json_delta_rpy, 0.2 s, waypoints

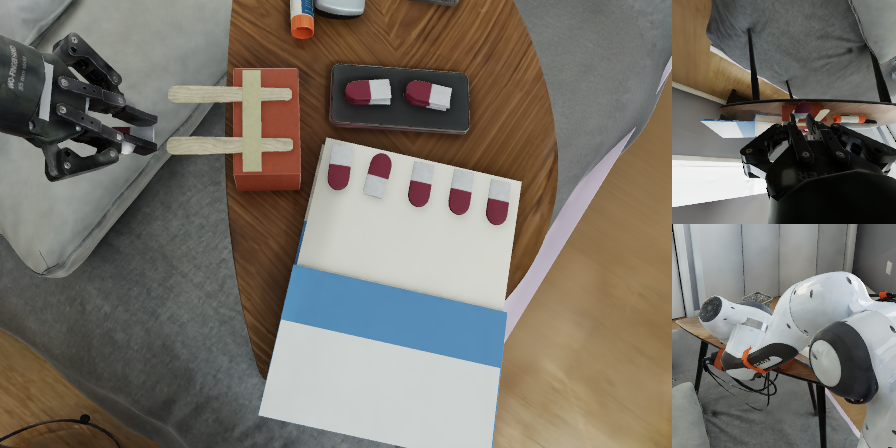R 525 -281 70, 10 -62 -78, 99 15 0, 25. Camera 299 -480 629, 27 0 -96, 10 -99 3

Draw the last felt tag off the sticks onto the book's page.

{"arm": {"position": {"x": -7.4, "y": -37.2, "z": 9.5}, "rotation": {"roll": -0.3, "pitch": -0.3, "yaw": 2.4}, "grip": 0.00}}
